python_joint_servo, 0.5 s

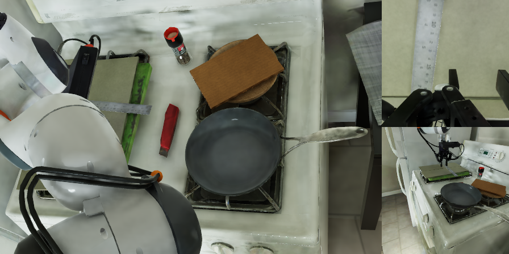R joints -15 37 46 -83 -29 111 -45, 668 240 107, 5 0 -100, -98 18 -5, 43. Camera 109 -230 901, 50 22 -84, -5 -96 -28
arm.servo_j([-0.254, 0.640, 0.807, -1.452, -0.502, 1.940, -0.793])
arm.gripper.move(0.043)

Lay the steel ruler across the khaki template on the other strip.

arm.servo_j([-0.154, 0.789, 0.750, -1.172, -0.538, 1.797, -0.857])
